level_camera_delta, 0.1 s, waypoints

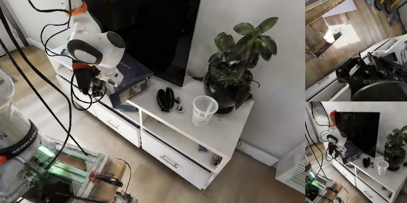R -299 532 564, -52 84 13, -37 -36 85, 32. Camera 1203, 0 72 69, 100 0 0

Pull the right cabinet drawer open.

R536548504498515502501
